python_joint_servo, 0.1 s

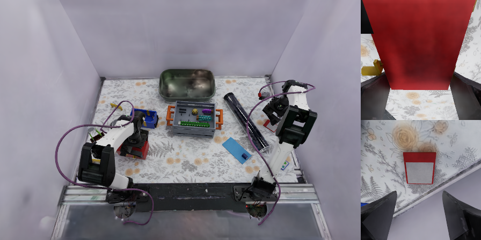R joints -23 123 105 -69 -9 -69, 379 -473 72, 10 12 -99, 72 -69 -1, 71. L joints -13 83 52 -59 -9 -91, 219 248 53, 2 15 -99, 98 -19 -1, 85. Camera -196 38 975, 54 1 -84, 0 -100 -1
right.servo_j([-0.399, 2.150, 1.834, -1.212, -0.156, -1.197])
right.gripper.move(0.071)
left.servo_j([-0.218, 1.446, 0.900, -1.038, -0.154, -1.589])
left.gripper.move(0.085)

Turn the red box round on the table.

right.gripper.move(0.072)
left.servo_j([-0.233, 1.456, 0.918, -1.052, -0.169, -1.603])
left.gripper.move(0.071)
